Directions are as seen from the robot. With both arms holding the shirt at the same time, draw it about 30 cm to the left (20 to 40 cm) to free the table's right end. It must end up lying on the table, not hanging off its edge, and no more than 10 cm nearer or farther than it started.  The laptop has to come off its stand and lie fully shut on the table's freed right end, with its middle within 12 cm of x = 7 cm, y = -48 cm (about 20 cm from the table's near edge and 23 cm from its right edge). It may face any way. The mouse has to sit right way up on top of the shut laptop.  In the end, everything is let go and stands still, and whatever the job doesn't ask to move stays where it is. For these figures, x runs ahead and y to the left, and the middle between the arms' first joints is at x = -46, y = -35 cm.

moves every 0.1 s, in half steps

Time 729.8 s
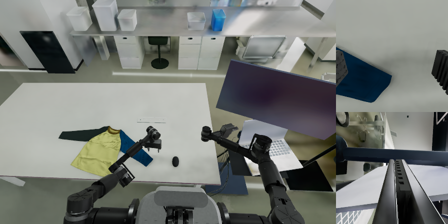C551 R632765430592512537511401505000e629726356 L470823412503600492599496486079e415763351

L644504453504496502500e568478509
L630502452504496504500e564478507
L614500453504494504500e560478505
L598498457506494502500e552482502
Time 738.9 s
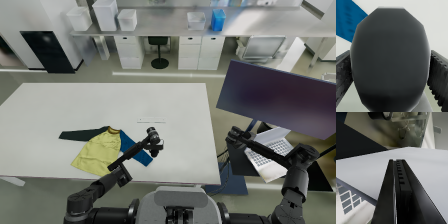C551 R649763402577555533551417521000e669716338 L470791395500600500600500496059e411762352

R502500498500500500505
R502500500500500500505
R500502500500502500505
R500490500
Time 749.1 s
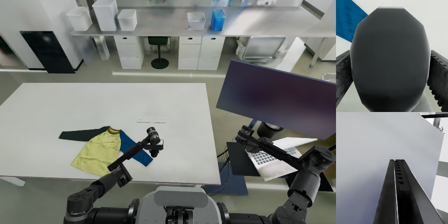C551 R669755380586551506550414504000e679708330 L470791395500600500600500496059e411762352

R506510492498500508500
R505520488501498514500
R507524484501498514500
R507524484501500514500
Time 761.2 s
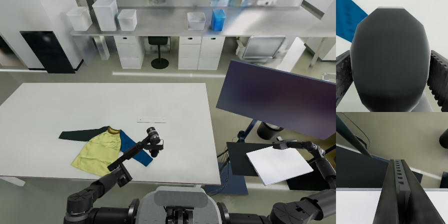C551 R707796411487585552597499525000e700706295 L470791395500600500600500496059e411762352

R494536448490498498500e507496476
R500522466e505496482
R499512474
R493550432488500499500e509494472
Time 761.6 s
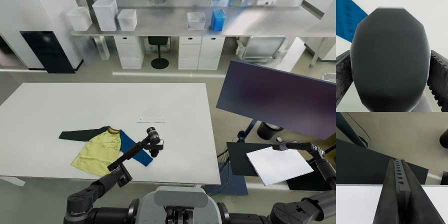C551 R706796410487585552597499525000e700705293 L470791395500600500600500496059e411762352

R499516472
R497552432488500499500e509496472
R502532456494500498500e505496480
R498562424486500499500e509496470
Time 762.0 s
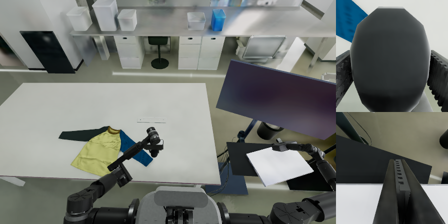C551 R705793410487583554597499525000e701704291 L470791395500600500600500496059e411762352

R500500500500500500500
R500500500500500500500
R503480518
R498488510
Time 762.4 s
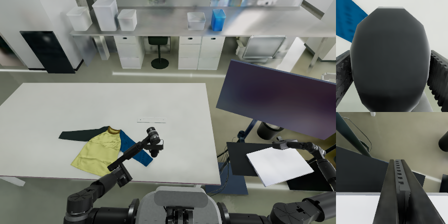C551 R705792411487583555597499525000e701704292 L470791395500600500600500496059e411762352

hold
hold
R502504504496502490500
R504506506489504478500
R501504512487504473500
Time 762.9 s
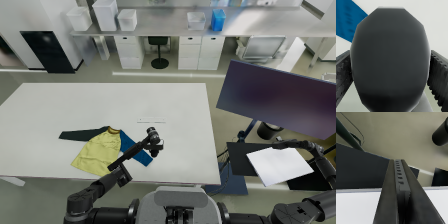C551 R707794410495586551597492522000e700703293 L470791395500600500600500496059e411762352

R499502516487504471500
R497502516487502469500
R497502518487502469500
R495510514487502471500
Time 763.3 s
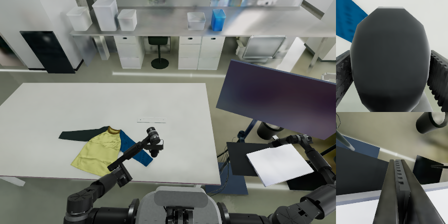C551 R709796412521590538593469520000e697700303 L470791395500600500600500496059e411762352

R494518510487502469500
R494516500491502478500
R492510494496500490500
R497506488
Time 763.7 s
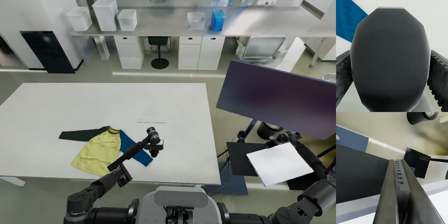C551 R708799412534588532588458521000e694700310 L470791395500600500600500496059e411762352

R499502486
R499500488
R499498488
R499498486
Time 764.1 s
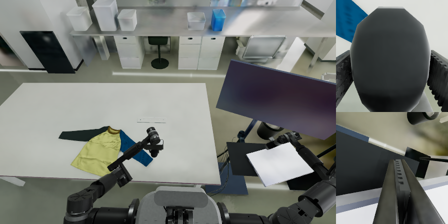C551 R708799410534588533588458522000e695700308 L470791395500600500600500496059e411762352

R499500486
R499500486
R499500486
R499500486
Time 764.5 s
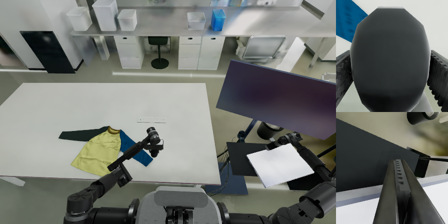C551 R707798408534588533588458521000e696699306 L470791395500600500600500496059e411762352

R499500486
R499500486
R499500484
R499500486
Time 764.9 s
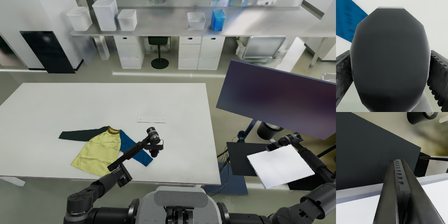C551 R707798405534588534588458521000e697698304 L470791395500600500600500496059e411762352

R499502486
R499502486
R499500484
R499500484
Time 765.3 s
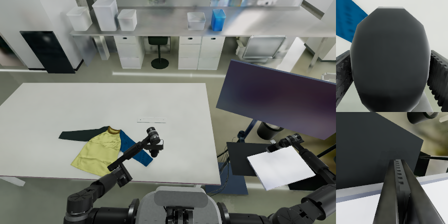C551 R706798403534588534588458521000e698697302 L470791395500600500600500496059e411762352

R499502484
R499502484
R499502484
R499500484
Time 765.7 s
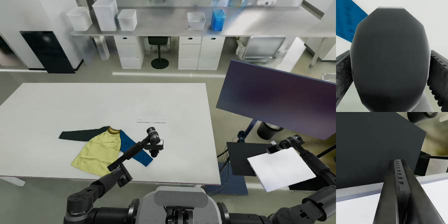C551 R706798400534588534588458521000e698697300 L470791395500600500600500496059e411762352

R499500484
R499502486
R499502486
R498498496
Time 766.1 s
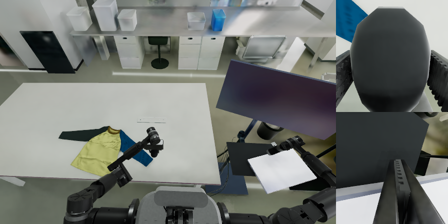C551 R706797398534588533588458521000e699696298 L470791395500600500600500496059e411762352

R496494508
R495486514504498508500
R495482514511494516500
R502478508517494521500
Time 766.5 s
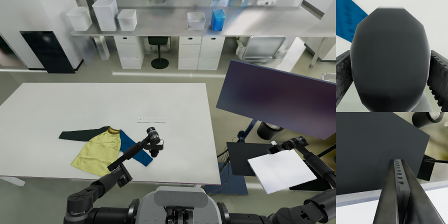C551 R704796400527589537590463523000e700696296 L470791395500600500600500496059e411762352

R504476500519494525500
R509470486519494527540
R513466477517496529540
R520456461513498531540
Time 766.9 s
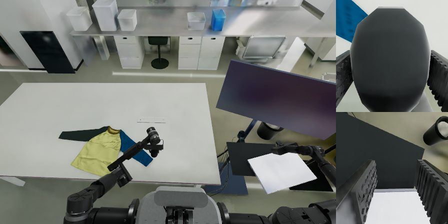C551 R703787398502585552595482525042e703694280 L470791395500600500600500496059e411762352

R522446449513500531533
R524448451511502527517
R522456455509502526500
R513476475505502514500
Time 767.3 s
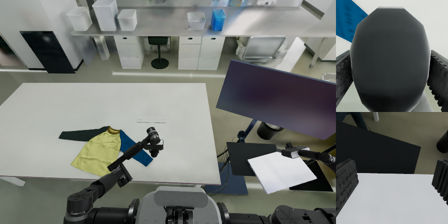C551 R706777390485579559597500525067e705691267 L470791395500600500600500496059e411762352

R510498490
hold
hold
R504502498500502500500e500500498
R512508491502510500500e500496490
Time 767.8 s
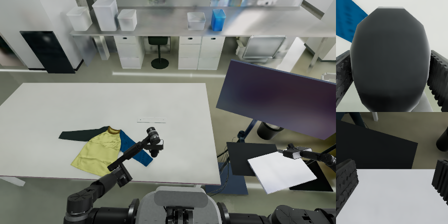C551 R707777389487579560598500522067e705691266 L470791395500600500600500496059e411762352

R521516483502520502500e499494480
R527522473504526504500e499490472
R532528462506532504500e498488464
R536530450508538506500e496484458
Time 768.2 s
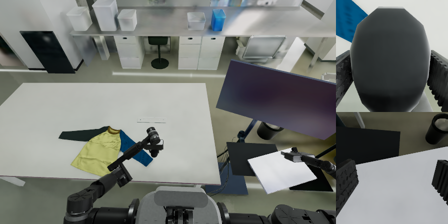C551 R714781384498575566600503499067e704688260 L470791395500600500600500496059e411762352

R535524442512542509500e496480454
R533520434515544511500e494478450
R529514427517542513500e492474450
R520504425523540517500e490472448
